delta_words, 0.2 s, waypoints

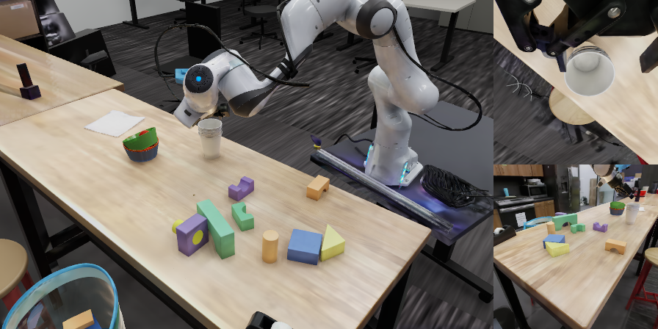R -131 583 1205, -5 66 75, -100 0 -6, 89. Camera 745, 0 53 85, 100 0 0

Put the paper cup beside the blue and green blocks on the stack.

R right 7 up 22 near 13 tipnear 1 cw 1 tipright 1
